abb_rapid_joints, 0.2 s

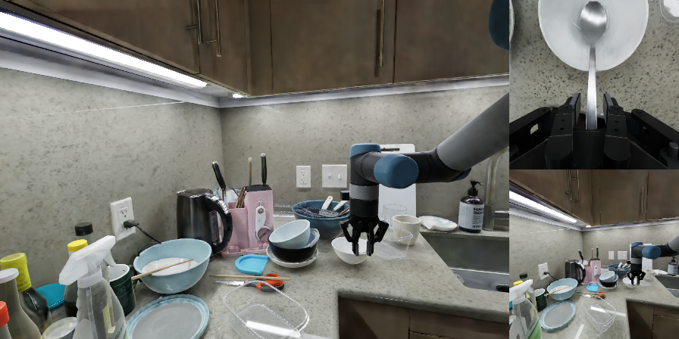R joints -211 -71 106 -125 -90 10, 548 -170 95, 0 0 -100, -65 -76 0, 28. Camera 181 471 441, 80 -58 -15, -59 -81 -4
MoveAbsJ [-210.7,-70.9,106.2,-125.1,-89.9,10.0], vmax, fine, tool0;
g_MoveTo 27.9;

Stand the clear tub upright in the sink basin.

MoveAbsJ [-210.8,-71.8,105.3,-123.2,-89.9,10.0], vmax, fine, tool0;
g_MoveTo 28.0;
